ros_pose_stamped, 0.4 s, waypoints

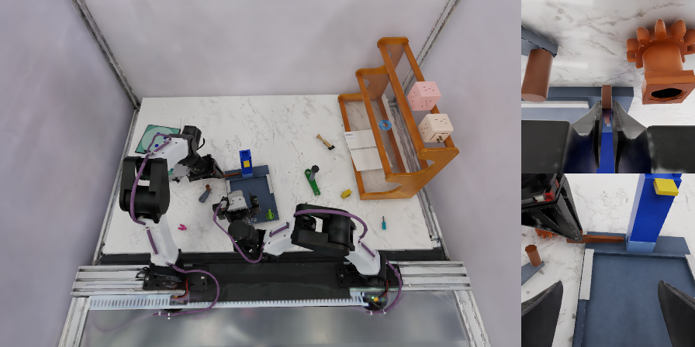R 246 114 84, 98 17 -4, 17 -98 9, 85. L 359 187 33, 4 -27 -96, 99 15 0, 8. Camera -167 28 953, 50 0 -87, -1 -100 -1
right_pose: {position: {x: 0.2459, y: 0.1141, z: 0.0838}, orientation: {x: -0.717, y: -0.092, z: -0.691, w: 0.029}}
right_gripper: {position: 0.0853}
left_pose: {position: {x: 0.3585, y: 0.1875, z: 0.0330}, orientation: {x: 0.646, y: 0.751, z: -0.090, w: 0.101}}
left_gripper: {position: 0.0076}

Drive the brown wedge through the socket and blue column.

right_pose: {position: {x: 0.2459, y: 0.1141, z: 0.0839}, orientation: {x: -0.717, y: -0.091, z: -0.691, w: 0.029}}
right_gripper: {position: 0.0862}
left_pose: {position: {x: 0.3629, y: 0.1777, z: 0.0351}, orientation: {x: 0.645, y: 0.753, z: -0.084, w: 0.099}}
left_gripper: {position: 0.0000}
